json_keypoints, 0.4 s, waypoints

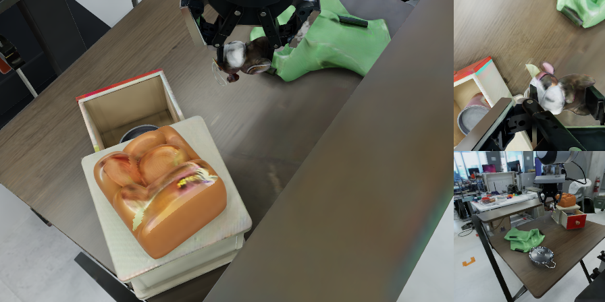R 713 45 142, -3 -1 -100, 74 67 -3, 52. Camera 923 -218 562, -30 33 -89, 74 68 0
{"arm": {"points": [716.3, 46.8, 261.6, 686.0, 21.3, 142.7, 739.5, 69.3, 140.5]}}

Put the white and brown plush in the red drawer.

{"arm": {"points": [647.0, -73.8, 257.3, 643.0, -89.0, 137.3, 650.9, -58.6, 137.3]}}
